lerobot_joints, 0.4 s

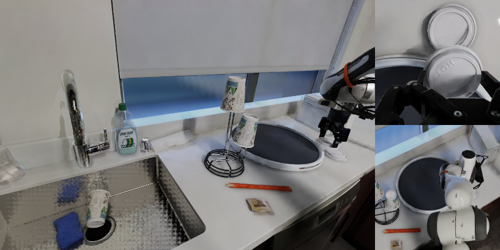R joints -14 32 -20 -101 14 131 -107, 565 -347 71, 0 0 -100, -92 39 0, 81. Camera 131 559 469, 83 -36 -42, -37 -93 5
{"j1.pos": -13.7, "j2.pos": 31.6, "j3.pos": -19.9, "j4.pos": -100.8, "j5.pos": 13.5, "j6.pos": 131.2, "j7.pos": -107.3, "grip.pos": 96}

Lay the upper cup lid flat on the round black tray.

{"j1.pos": -6.0, "j2.pos": 32.6, "j3.pos": -17.1, "j4.pos": -103.2, "j5.pos": 12.8, "j6.pos": 135.0, "j7.pos": -97.2, "grip.pos": 69}
